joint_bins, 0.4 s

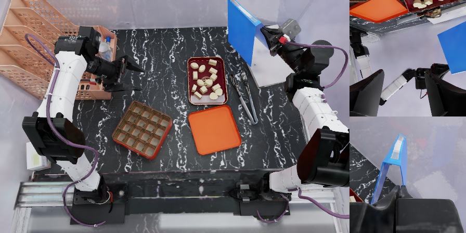R joints -9 94 63 38 -45 -22, 499 -275 306, 81 58 8, 48 -74 47, 2. L joints -4 110 106 -82 42 -82, 360 142 233, 1 -67 -74, 97 -17 17, 61. Camera -10 23 894, 34 0 -94, -1 -100 -1

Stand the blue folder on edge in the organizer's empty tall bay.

155 99 132 65 103 125 0 128 128 128 128 128 128 167
